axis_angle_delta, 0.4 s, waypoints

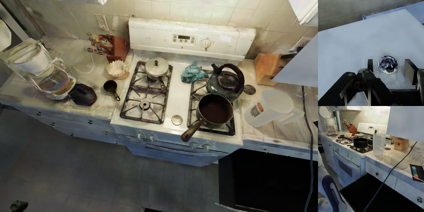R 239 -369 -348, 58 33 -74, -1 92 40, 52. Camera 331 209 804, 46 8 -89, 17 -99 0

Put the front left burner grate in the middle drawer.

position: -0.7 -5.1 16.8; rotation: -0.69 0.71 0.12 16.9; gripper: 5.2
